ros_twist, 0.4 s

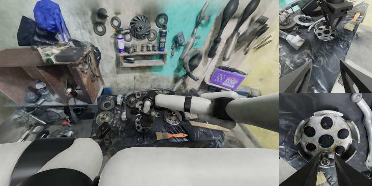R 395 18 27, 1 1 -100, 89 -45 0, 30. L 308 187 74, 51 -72 -47, -81 -58 0, 55. Base. Camera 64 63 634, 71 1 -70, 1 -100 0

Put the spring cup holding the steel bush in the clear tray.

right_twist: {linear: {x: -0.005, y: 0.001, z: -0.018}, angular: {x: 0.00, y: 0.02, z: -0.01}}
right_gripper: {position: 0.031}
left_twist: {linear: {x: 0.000, y: 0.000, z: 0.000}, angular: {x: 0.00, y: 0.00, z: 0.00}}
left_gripper: {position: 0.055}
cmd_vel: {linear: {x: 0.000, y: 0.000}, angular: {z: 0.000}}
